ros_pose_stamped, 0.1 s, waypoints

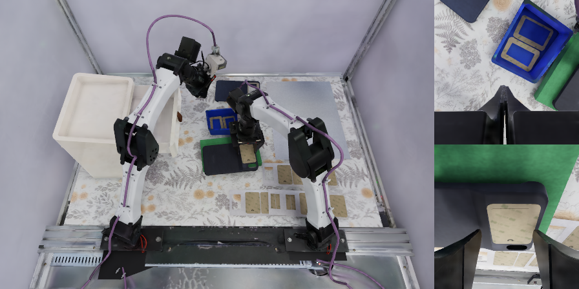R 316 -86 61, 2 1 -100, 14 -99 0, 63. L 480 67 188, 36 -49 -79, -82 -58 -2, 0. Camera -182 7 951, 51 2 -86, 1 -100 -1
right_pose: {position: {x: 0.3162, y: -0.0864, z: 0.0609}, orientation: {x: -0.997, y: -0.071, z: -0.012, w: 0.003}}
right_gripper: {position: 0.0626}
left_pose: {position: {x: 0.4799, y: 0.0666, z: 0.1877}, orientation: {x: 0.839, y: -0.438, z: 0.290, w: 0.141}}
left_gripper: {position: 0.0000}

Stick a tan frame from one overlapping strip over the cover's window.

right_pose: {position: {x: 0.3188, y: -0.0909, z: 0.0750}, orientation: {x: -0.998, y: -0.065, z: -0.014, w: 0.003}}
right_gripper: {position: 0.0620}
left_pose: {position: {x: 0.4795, y: 0.0660, z: 0.1883}, orientation: {x: 0.838, y: -0.437, z: 0.295, w: 0.142}}
